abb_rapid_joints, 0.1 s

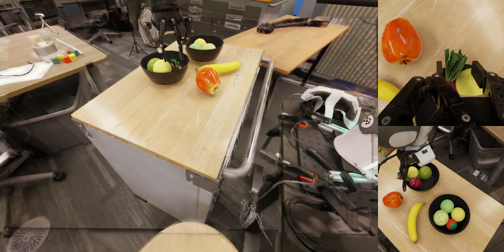R joints 9 26 -13 -90 22 97 39, 603 52 107, -28 29 -91, 76 65 -2, 47. Camera 370 446 305, 29 -61 -74, -91 -41 -2
MoveAbsJ [8.5,26.5,-13.0,-89.6,22.3,97.3,38.8], vmax, fine, tool0;
g_MoveTo 46.6;

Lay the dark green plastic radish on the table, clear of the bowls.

MoveAbsJ [9.1,25.4,-12.3,-94.5,22.5,102.6,37.0], vmax, fine, tool0;
